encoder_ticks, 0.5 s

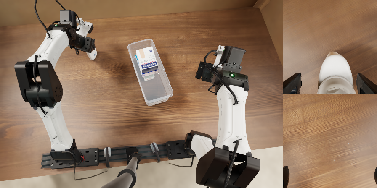R joints -21 65 52 -42 0 -1, 279 -352 180, 54 -19 -82, -34 -94 -1, 94. L joints -5 127 104 -43 7 18, 522 186 89, 39 -17 -91, -40 -92 0, 61. Camera -39 -44 858, 35 -2 -94, -8 -100 -1
1809,2784,2635,1571,2042,2034,94,1993,3495,3235,1558,2132,2251,61

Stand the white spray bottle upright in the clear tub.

1809,2784,2635,1571,2043,2034,95,1990,3496,3224,1561,2132,2248,60
